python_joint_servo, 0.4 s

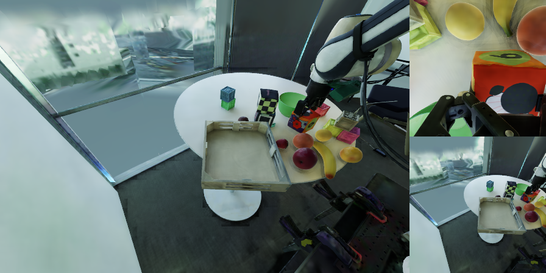R joints -10 18 -11 -127 4 144 -17, 509 -200 83, -3 -1 -100, 9 100 -1, 68. Camera 315 438 493, 58 -39 -72, -55 -83 0
arm.servo_j([-0.178, 0.306, -0.190, -2.215, 0.071, 2.507, -0.297])
arm.gripper.move(0.068)

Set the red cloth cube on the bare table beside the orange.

arm.servo_j([-0.200, 0.383, -0.164, -2.200, 0.123, 2.589, -0.324])
arm.gripper.move(0.043)
